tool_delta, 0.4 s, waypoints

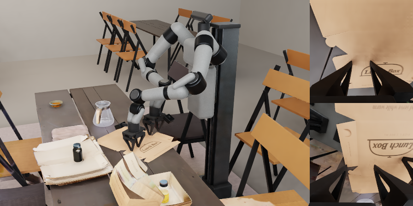R -4 781 1720, -4 100 -3, -61 -5 -79, 69. L -97 807 1591, 2 100 3, 61 -3 79, 46. Camera 821, 0 34 94, 100 0 0

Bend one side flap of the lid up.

R505474498499501500499 L500500500500500500501
